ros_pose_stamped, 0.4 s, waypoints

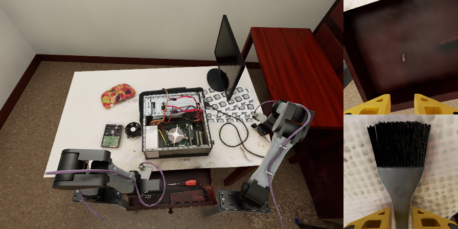R 389 -518 20, -5 2 -100, 53 -85 -4, 14. L 43 131 62, 17 -2 -98, -15 -99 -1, 17. Camera -110 -12 1003, 52 3 -85, 5 -100 0
right_pose: {position: {x: 0.3892, y: -0.5177, z: 0.0199}, orientation: {x: -0.961, y: -0.274, z: 0.019, w: 0.018}}
right_gripper: {position: 0.0137}
left_pose: {position: {x: 0.0433, y: 0.1307, z: 0.0619}, orientation: {x: 0.993, y: -0.074, z: 0.087, w: 0.003}}
left_gripper: {position: 0.0168}

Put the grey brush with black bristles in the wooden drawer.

right_pose: {position: {x: 0.2733, y: -0.4069, z: 0.0645}, orientation: {x: -0.854, y: -0.521, z: 0.004, w: 0.004}}
right_gripper: {position: 0.0078}
left_pose: {position: {x: 0.0874, y: 0.1396, z: 0.1092}, orientation: {x: 0.996, y: 0.082, z: 0.046, w: -0.009}}
left_gripper: {position: 0.0181}
